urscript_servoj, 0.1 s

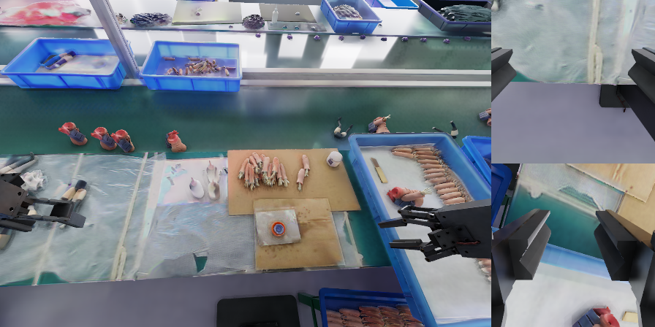R joints 35 72 -52 -114 95 27 -9, 294 -252 98, 17 24 -96, 91 33 24, 35. L joints 35 48 -66 -113 -79 130 -70, 328 462 151, 3 -2 -100, 3 -100 3, 82. Camera 205 115 563, 53 -6 -85, -5 -100 4
servoj([0.6134, 1.2578, -0.9159, -1.9870, 1.6530, 0.4659, -0.1621]) # right
rq_move(148) # right
servoj([0.6029, 0.8332, -1.1512, -1.9809, -1.3764, 2.2611, -1.2154]) # left
rq_move(2) # left

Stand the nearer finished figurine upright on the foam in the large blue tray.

servoj([0.7102, 1.3748, -0.9201, -1.9942, 1.6657, 0.5710, -0.2049]) # right
rq_move(144) # right
